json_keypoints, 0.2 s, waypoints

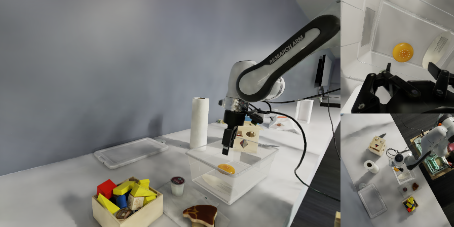R 438 -5 93, 8 4 -100, -28 96 2, 87. Camera 135 594 359, 72 -67 -19, -67 -74 3
{"arm": {"points": [428.2, -9.6, 212.3, 453.5, -56.1, 91.9, 423.4, 46.9, 93.7]}}

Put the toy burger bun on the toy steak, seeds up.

{"arm": {"points": [427.6, -13.4, 198.7, 451.5, -62.6, 79.2, 424.0, 41.0, 79.1]}}
